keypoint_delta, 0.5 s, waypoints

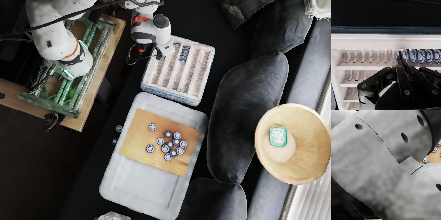R -21 1382 614, 0 100 0, 30 0 95, 6. Camera 1200, 0 98 22, 100 0 0

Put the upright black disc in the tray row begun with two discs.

R500505499501499507498499496
